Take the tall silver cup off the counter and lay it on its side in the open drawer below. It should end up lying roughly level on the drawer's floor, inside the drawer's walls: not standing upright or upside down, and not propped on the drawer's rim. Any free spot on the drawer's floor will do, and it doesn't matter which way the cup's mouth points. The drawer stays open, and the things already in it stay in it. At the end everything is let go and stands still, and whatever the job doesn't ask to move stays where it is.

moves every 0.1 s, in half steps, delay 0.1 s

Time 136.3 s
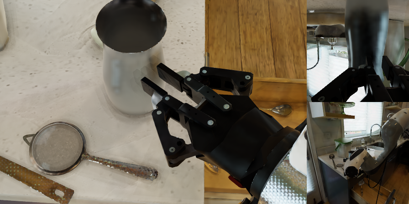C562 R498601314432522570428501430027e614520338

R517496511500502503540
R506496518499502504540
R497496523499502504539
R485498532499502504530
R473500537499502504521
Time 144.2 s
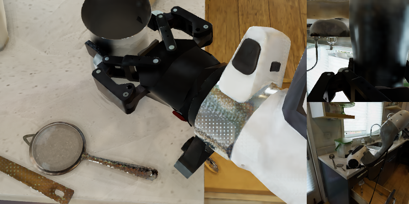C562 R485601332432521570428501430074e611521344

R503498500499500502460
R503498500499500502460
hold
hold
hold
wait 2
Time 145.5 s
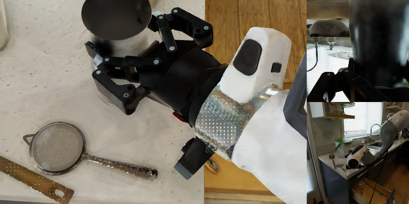C562 R485601332432521570428500430074e612520344

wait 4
R516472503497500495490
R530444501495498491490
R554432500488498483490
R575428499484496475490
R594432498483494471490
R577450500488494477490
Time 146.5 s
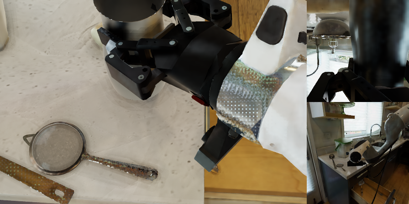C562 R491594332433530568429499430074e619513346

R583466502489494478490
R588484502487494474490
R598492499484494472490
R577488497488494477490
R579490497488494477490
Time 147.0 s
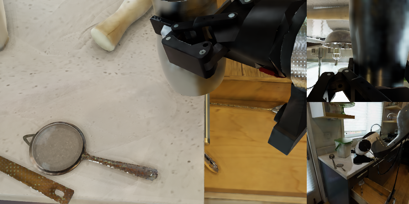C562 R506590332437546563431502428074e636504348

R583502495486494476490
R592510494483494473490
R571504495486494479490
R568510495485492480490
R569522494483492479490
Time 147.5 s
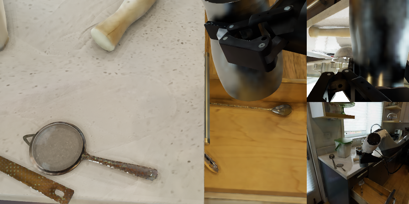C562 R521593332443559557432505427074e649499348

R575534493482492475490
R556522494485492480490
R550528492483492479490
R547536489482492478490
R551550487479492475490
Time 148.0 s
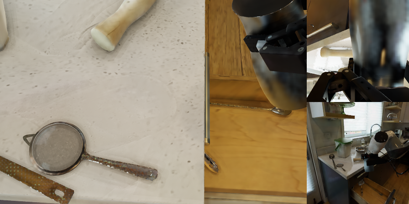C562 R533602333450571549435506425074e658498348

R537536486484492482490
R534542484482490481490
R533550481481490479490
R535562479478490477490
R523544480482492481490
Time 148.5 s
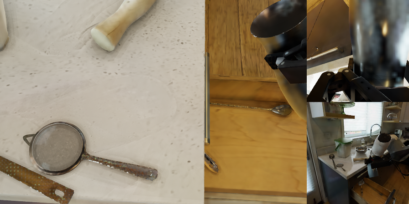C562 R543614334459582541437507423074e660497349

R518552478482492481490
R513562474479490478490
R515578471476490476490
R507564475481490479490
R503568474481492479490
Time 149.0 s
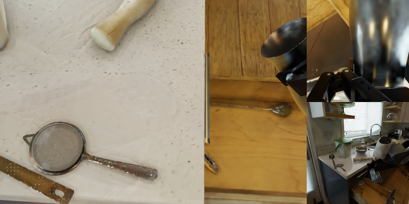C562 R550626334469590531440507421074e657498350

R500574474479492478490
R500584474476490476490
R494568475481492479490
R490572477481492479490
R488578477479492478490
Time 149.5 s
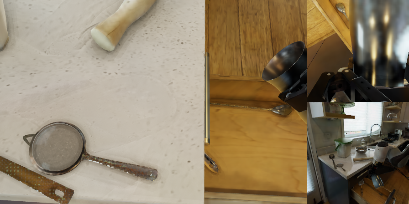C562 R554640333481596521443507418074e647500351

R485588477476492476490
R477570481479492481490
R471576482479492481490
R469582481478492480490
R472592477476492478490
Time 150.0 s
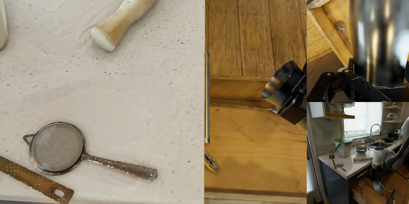C562 R558653333494599511446506416074e634504354

R470576476480494484490
R470582476478494482490
R470588473478494480490
R470596473475492477490
R472580475479494481490
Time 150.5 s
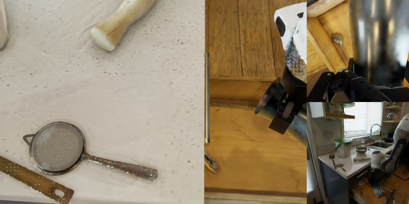C562 R558668333506600501448504414074e621511358

R472586475481494482490
R473590476483496483490
R476594476484496485490
R478580477487496487490
R477576481489496491490
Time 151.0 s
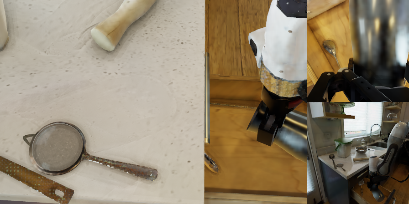C562 R558682332515599493450502413074e608522363

R475566483492498494490
R476560486494498498490
R474554487
R476548488
R477544487
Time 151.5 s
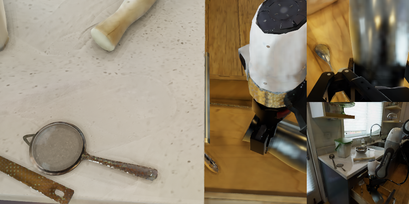C562 R558692331519598490450501413074e601530365

R477538487
R477536487
R478536490
R479536491
R479532491
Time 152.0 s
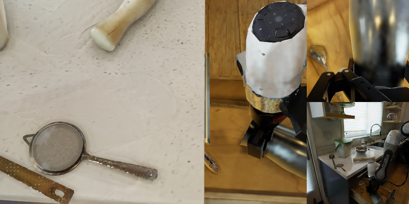C562 R557696331519598490450501414074e599534365

R479526491
R479520491
R481516492
R481516492
R485514493
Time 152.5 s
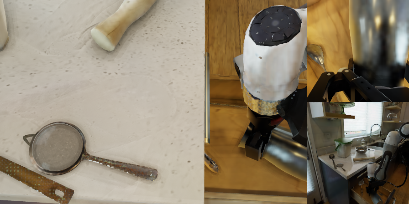C562 R557698331518598490450500413074e598536364

R489512494
R495506496
hold
hold
R502496501
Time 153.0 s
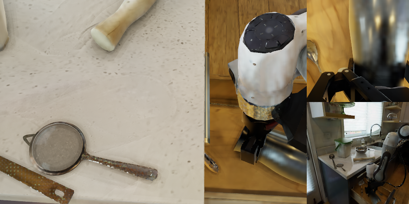C562 R555700330518598490452500412074e596538363

R503496500
R503496500
R503496500
R503496500
R503496500
R503496500
R503496500
R503496500
R503496500
R503496500
R503496500
R503496500
R503496500
R503496500
hold
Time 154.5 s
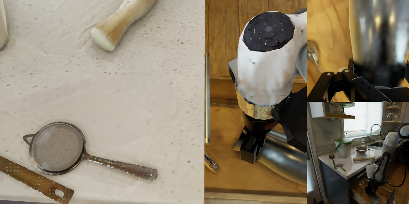C562 R555700330518598490451500413074e596538363

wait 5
R500506500
R500512500
R500512500
R499512502
R499512502500500500516
R497512500500500500516
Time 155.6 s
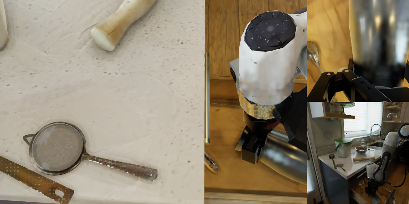C562 R555700330518598490452500413074e596537363

R497512500500500500516
R497512500500500500508
R497512500
R497512500
R497512500
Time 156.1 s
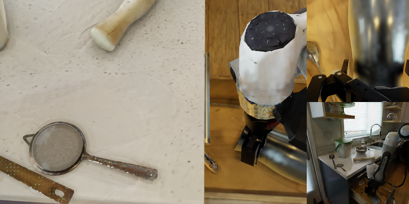C562 R555700330518598490452500413088e596538363

R496510502
R494508501
R493506499
R494502501
R498476499
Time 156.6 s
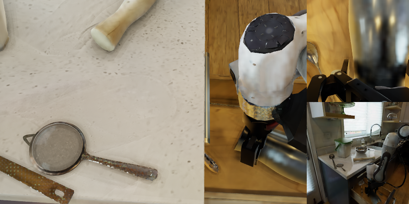C562 R555701330518598490451500413088e596538363

R503450500
R508402499
R517358501
R532326505
R538356513
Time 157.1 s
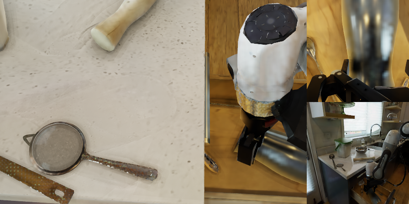C562 R552692328516598488451498413088e600533363

R546354519504500495500
R546402519502500494500
R543436517502500494500
R539466516502498494500
R536482513502498494500
